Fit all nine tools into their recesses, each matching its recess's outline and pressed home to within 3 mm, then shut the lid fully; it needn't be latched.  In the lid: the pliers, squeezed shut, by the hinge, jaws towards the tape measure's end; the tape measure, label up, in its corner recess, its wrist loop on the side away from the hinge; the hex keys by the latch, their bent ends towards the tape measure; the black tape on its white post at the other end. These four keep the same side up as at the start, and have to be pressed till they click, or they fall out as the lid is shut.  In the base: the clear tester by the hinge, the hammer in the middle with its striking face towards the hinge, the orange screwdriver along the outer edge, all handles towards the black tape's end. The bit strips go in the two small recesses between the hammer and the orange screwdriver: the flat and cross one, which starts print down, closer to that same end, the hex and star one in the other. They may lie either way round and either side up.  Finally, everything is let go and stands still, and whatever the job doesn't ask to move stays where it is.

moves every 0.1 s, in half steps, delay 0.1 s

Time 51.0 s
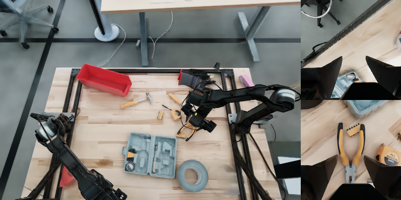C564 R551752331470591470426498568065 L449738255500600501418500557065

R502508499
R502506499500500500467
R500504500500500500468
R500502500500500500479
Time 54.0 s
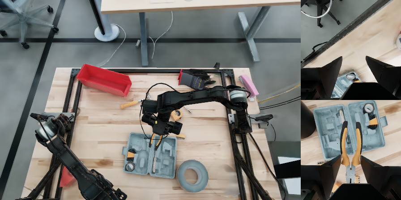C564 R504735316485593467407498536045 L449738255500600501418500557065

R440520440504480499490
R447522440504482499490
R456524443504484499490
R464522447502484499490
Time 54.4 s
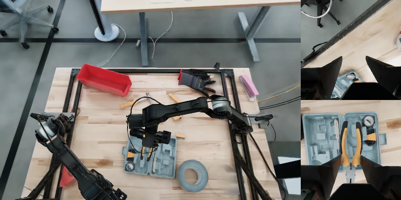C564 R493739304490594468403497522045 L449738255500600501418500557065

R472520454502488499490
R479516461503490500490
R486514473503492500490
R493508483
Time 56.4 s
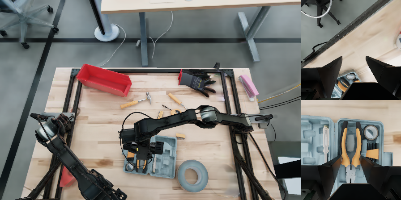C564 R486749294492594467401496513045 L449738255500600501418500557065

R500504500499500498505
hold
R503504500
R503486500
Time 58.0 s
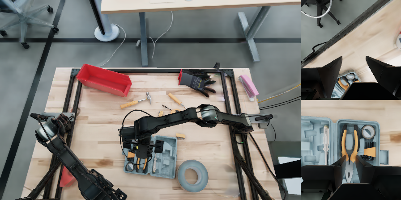C564 R486747295491594466401495514020 L449738255500600501418500557065

R504512499
R503496500
R504476499
R503474500502500499540
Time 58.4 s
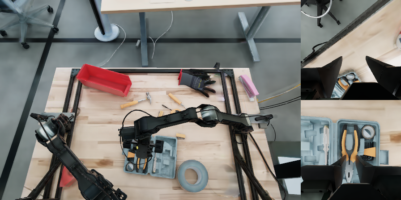C564 R486747295491594466401496514020 L449738255500600501418500557065

R502470499500500500540
R500484500500500500533
R501494502500500500514
hold
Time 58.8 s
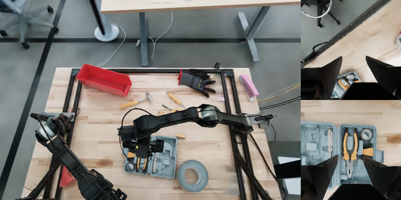C564 R486742295492594467401497514063 L449738255500600501418500557065

hold
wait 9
R500502503502502499500
R502502513502510496500
R504500526503522493500
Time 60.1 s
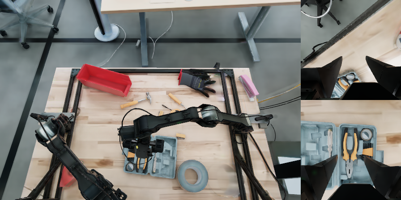C564 R486742295492594467401497514065 L449738255500600501418500557065

R506502540503532490500
R509502550503540488500
R513502559504550485500
R518504569504558482500
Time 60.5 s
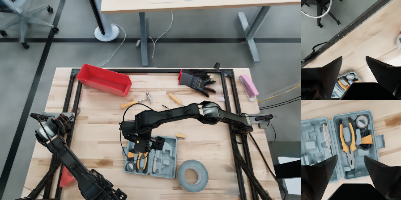C564 R488743303492596472407503537065 L449738255500600501418500557065

R523504572504562482500
R526502577506566484500
R529502578506568484500
R533504580506572484500
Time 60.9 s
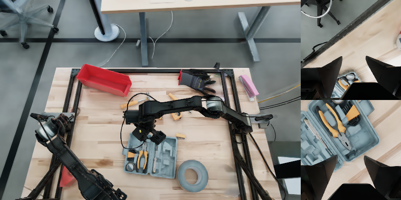C564 R492743318493598480432510573065 L449738255500600501418500557065

R536502577507572485500
R541504574507570485500
R541502571508568487500
R541502567507566490500
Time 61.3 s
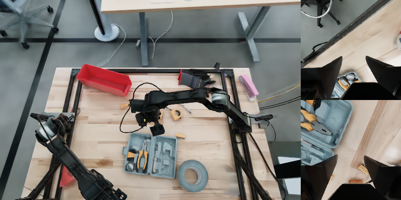C564 R500743332495599488476510596065 L449738255500600501418500557065

R540502560507560490500
R537502552506554491500
R535502541505548494500
R529502533504538495500
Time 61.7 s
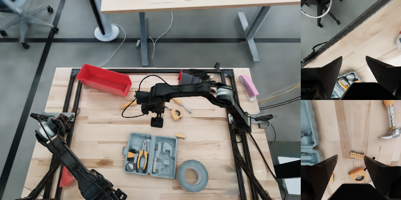C564 R507743344498600495516505599065 L449738255500600501418500557065

R520500525503528498500
R513500515503516498500
R507502507502506499500
hold
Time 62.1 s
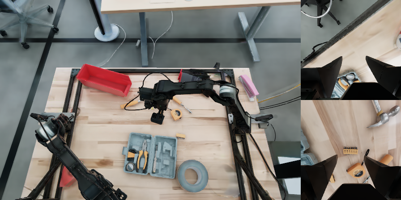C564 R511743348500600498532502595065 L449738255500600501418500557065

hold
hold
hold
R497510500
R496524501
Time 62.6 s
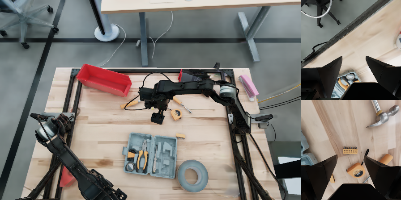C564 R511743348500600498533502595065 L449738255500600501418500557065

R496532501
R498524501
R500524500
R500528500
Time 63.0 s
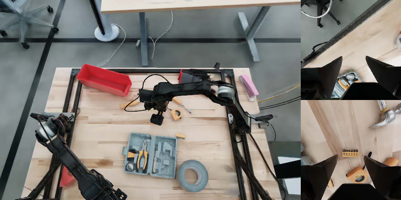C564 R510748348499600498533502595065 L449738255500600501418500557065

R500528500
R500522500
R500518500
R498512501
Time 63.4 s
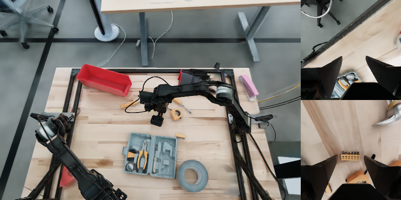C564 R510752348500600498533502595065 L449738255500600501418500557065

R500508500
R500506500499502498470
R500506500499502498470
R500502500500502500481
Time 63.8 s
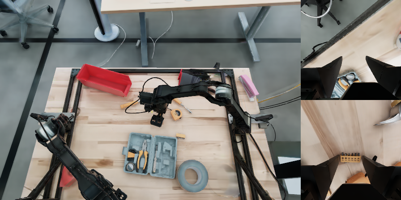C564 R510754348500600498533502594051 L449738255500600501418500557065

R502502499500500500489
R502498499500500500489
R502494499502500499489
R503458500
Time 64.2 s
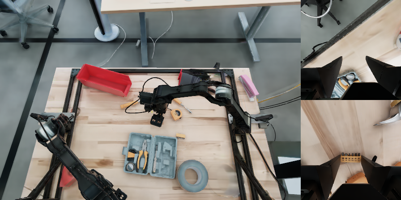C564 R510754348500600498533502594048 L449738255500600501418500557065

R501420502
R500440500
R500480500
hold
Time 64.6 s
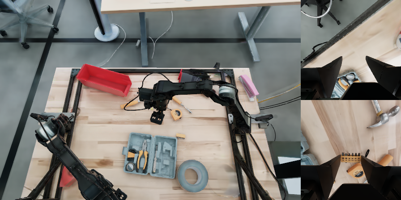C564 R510743348500600498533501594048 L449738255500600501418500557065

hold
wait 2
R498500484498498501490
R492502441500494500490
R491500388500488500490
